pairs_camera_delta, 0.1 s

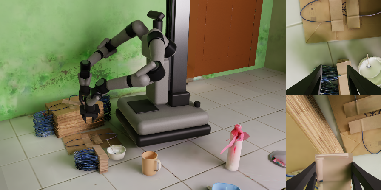R -367 56 1916, -9 89 45, 12 46 -88, 47. L -297 143 1681, -15 77 62, 95 -6 30, 37. Base. Camera 921, 0 -94 -34

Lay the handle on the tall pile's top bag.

R: position x=-5 y=-4 z=+10 rotation rx=-0.9 ry=+7.7 rz=+1.2 grip=-5 | L: position x=+18 y=+16 z=-5 rotation rx=+0.5 ry=-6.7 rz=-4.8 grip=+1 | base forward=+0 left=+0 turn_left=+0.0
